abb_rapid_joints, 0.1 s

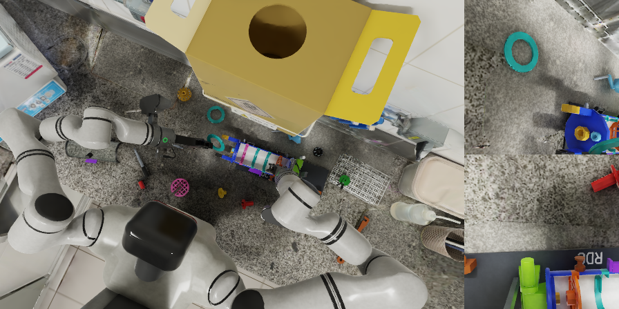R joints 57 55 -122 -119 -96 -85 69, 318 -202 123, 25 2 -97, -8 100 0, 14. L joints -31 -76 108 126 104 66 -263, 291 33 130, 25 -64 -73, 21 -70 69, 10. Camera 216 -84 933, 10 4 -99, 41 -91 0
T_ROB_R: MoveAbsJ [57.5,55.5,-121.9,-119.4,-96.2,-85.4,68.8], vmax, fine, tool0;
T_ROB_R: g_MoveTo 13.8;
T_ROB_L: MoveAbsJ [-31.2,-75.9,107.7,126.2,104.1,66.2,-263.3], vmax, fine, tool0;
T_ROB_L: g_MoveTo 10.4;

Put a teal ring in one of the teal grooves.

T_ROB_R: g_MoveTo 14.0;
T_ROB_L: MoveAbsJ [-34.3,-75.8,108.8,128.0,105.3,66.4,-258.2], vmax, fine, tool0;
T_ROB_L: g_MoveTo 0.0;
